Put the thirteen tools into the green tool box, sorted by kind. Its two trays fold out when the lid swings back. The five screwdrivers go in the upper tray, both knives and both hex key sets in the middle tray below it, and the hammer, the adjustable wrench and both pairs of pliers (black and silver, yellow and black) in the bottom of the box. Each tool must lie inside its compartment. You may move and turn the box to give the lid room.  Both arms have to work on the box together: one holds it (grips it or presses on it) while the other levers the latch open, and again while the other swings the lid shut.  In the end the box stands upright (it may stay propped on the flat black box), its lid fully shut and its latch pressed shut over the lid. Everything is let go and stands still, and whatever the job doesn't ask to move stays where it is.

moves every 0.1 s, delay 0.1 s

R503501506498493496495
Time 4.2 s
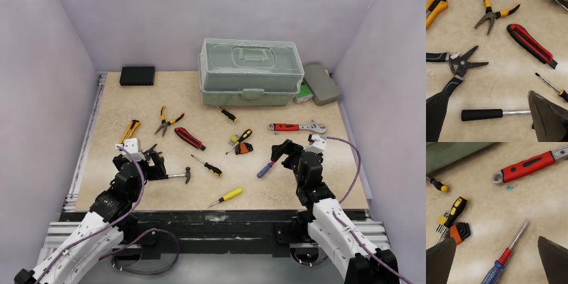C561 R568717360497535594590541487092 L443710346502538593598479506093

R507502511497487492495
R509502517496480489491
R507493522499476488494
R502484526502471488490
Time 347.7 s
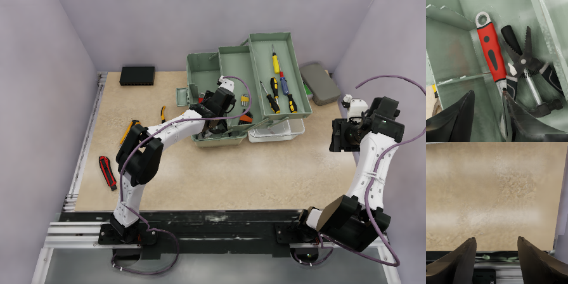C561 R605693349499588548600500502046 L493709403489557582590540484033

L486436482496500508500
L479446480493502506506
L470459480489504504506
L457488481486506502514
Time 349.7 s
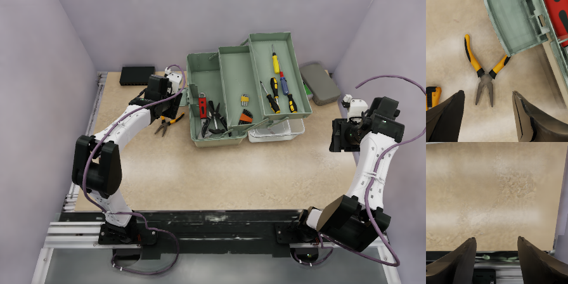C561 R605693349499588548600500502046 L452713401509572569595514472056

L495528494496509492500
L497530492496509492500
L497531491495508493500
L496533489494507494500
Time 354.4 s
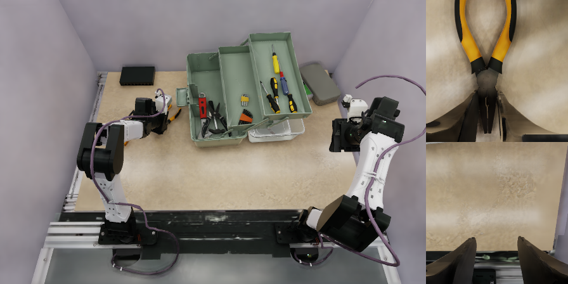C561 R605693349499588548600500502046 L446742401528571565592500461023

L498465497499499500490
L492443495500493499490
L486421494502487497490
L487424500506487497490
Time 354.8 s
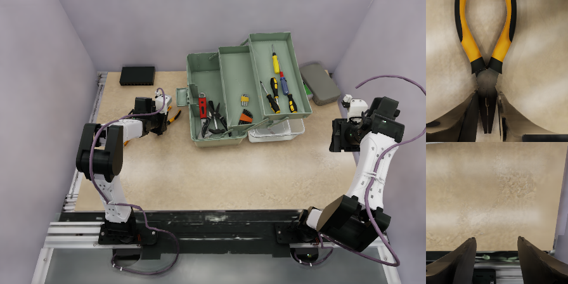C561 R605693349499588548600500502046 L445739397526576560593498462023

L486411508510482496490
L488408509511478495490
L490426506509481496490
L498420504510478495490
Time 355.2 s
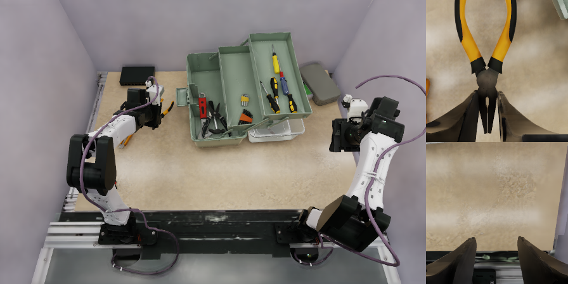C561 R605693349499588548600500502046 L441721397518573566597497476023

L504415503511475495490
L506428503509479496490
L523425504511478495490
L534427503512476495490
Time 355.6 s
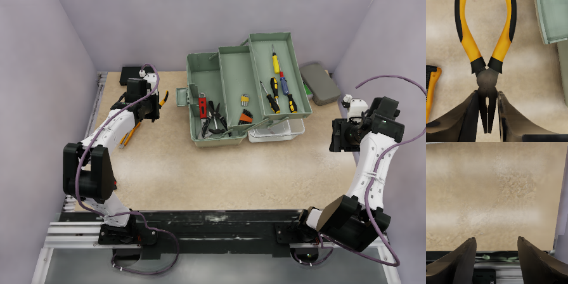C561 R605693349499588548600500502046 L444708398509571570600496491023

L543437502510477496490
L547445503511480496490
L540460504509481497490
L520475504506482498490
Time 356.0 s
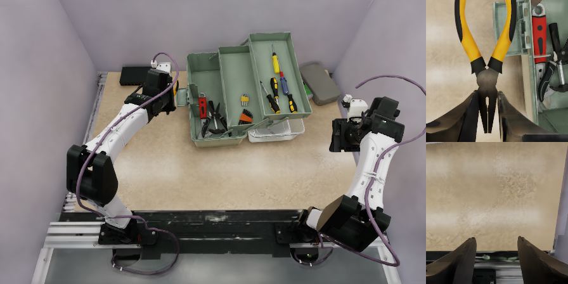C561 R605693349499588548600500502046 L461697398502567574600494503023

L520481505505485499490
L525479505506487499490
L535475508508489499490
L531473507509492499490
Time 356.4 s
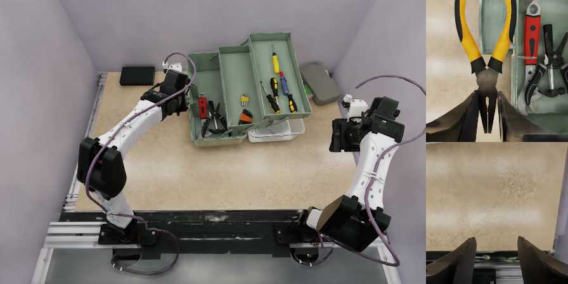C561 R605693349499588548600500502046 L470700398495570571599497510023

L531476506508493499490
L528478506507493500490
L533478508508494500490
L529478506508495500490
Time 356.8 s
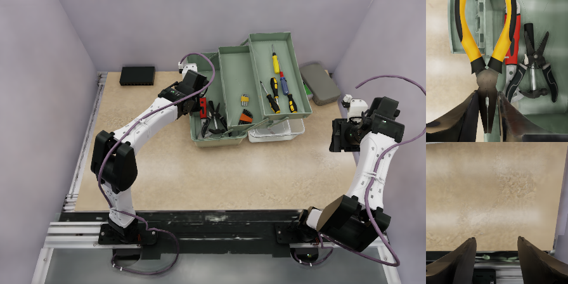C561 R605693349499588548600500502046 L481701399494570571599498510023

L525479503507496500490
L518477504507496500490
L516475507508495500490
L515475506508496499490
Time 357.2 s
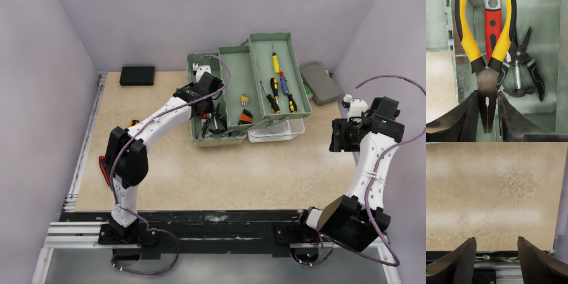C561 R605693349499588548600500502046 L490704399494570571600501508023

L513476505507496499490
L510475504507496499490
L508474505508496499490
L508473505508496499490
